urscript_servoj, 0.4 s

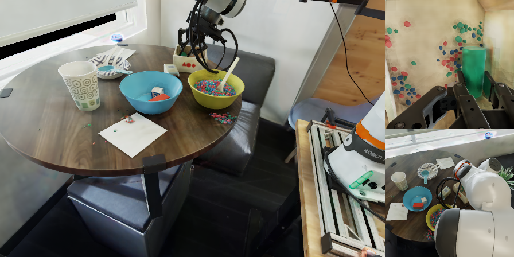R joints -22 27 -2 -108 35 151 20, 657 -262 31, 40 12 -91, 87 26 41, 28. Camera 342 534 359, 22 -73 -65, -93 -36 9
servoj([-0.3871, 0.4671, -0.0372, -1.8921, 0.6129, 2.6271, 0.3526])
rq_move(174)

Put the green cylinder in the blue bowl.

servoj([-0.3732, 0.3290, -0.0788, -1.9177, 0.5399, 2.5144, 0.4370])
rq_move(255)
